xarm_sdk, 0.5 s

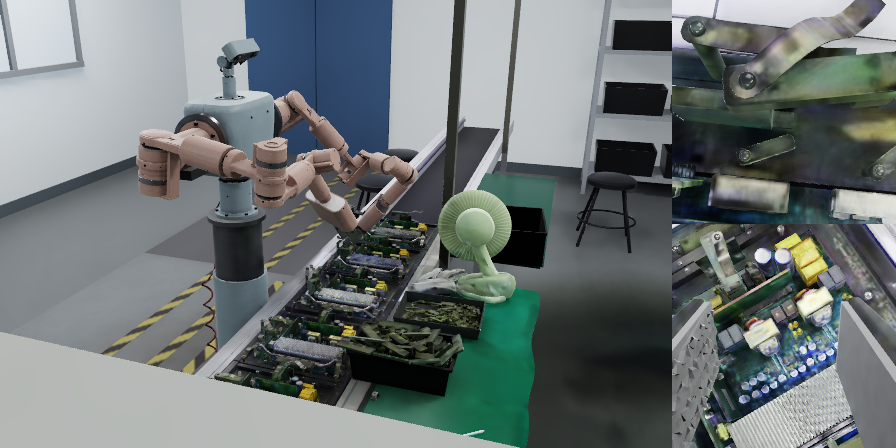R 374 6 203, 21 54 -81, 87 -49 -10, 39. L 258 367 55, -64 -5 -77, -11 99 3, 81. Camera 946 -1677 893, -32 88 -34, 94 34 0
right.set_servo_cartesian([374.4, 5.7, 202.5, -172.9, -35.1, 56.5])
right.set_gripper_position(404)
left.set_servo_cartesian([257.8, 367.5, 54.5, 177.8, -39.8, -172.4])
left.set_gripper_position(835)

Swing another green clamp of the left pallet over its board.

right.set_servo_cartesian([374.6, 5.8, 202.4, -172.8, -35.1, 56.5])
right.set_gripper_position(415)
left.set_servo_cartesian([259.7, 377.1, 77.4, 179.9, -39.6, -176.2])
left.set_gripper_position(427)
